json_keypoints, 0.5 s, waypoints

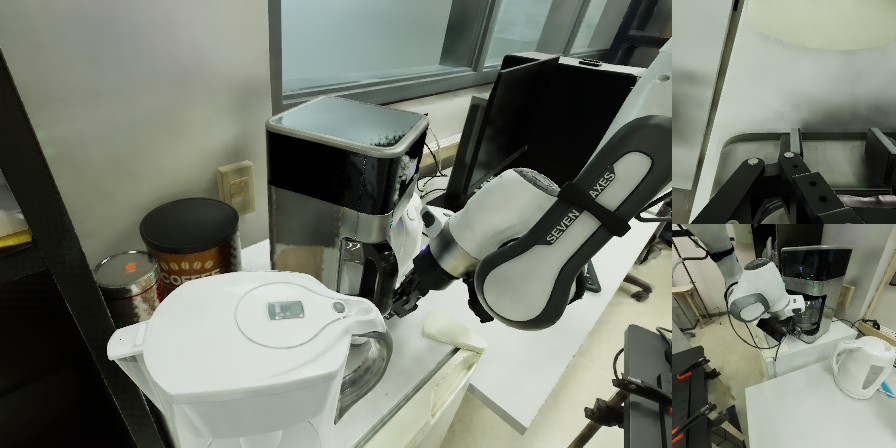R 601 50 156, 42 9 -90, -19 98 1, 50. Camera 430 525 650, 46 -70 -55, -80 -59 7
{"arm": {"points": [549.6, 38.8, 264.3, 607.1, 15.8, 155.8, 593.9, 84.2, 156.7]}}

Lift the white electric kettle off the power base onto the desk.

{"arm": {"points": [572.6, 53.2, 265.8, 634.4, 29.5, 159.8, 622.0, 98.0, 160.1]}}
